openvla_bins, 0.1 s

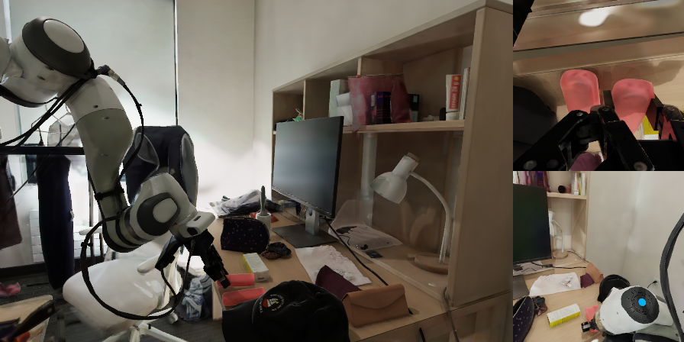R -89 307 729, 51 84 18, -16 -11 98, 35. Camera 432, 1 -99 -12

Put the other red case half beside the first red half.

128 130 129 128 128 128 0
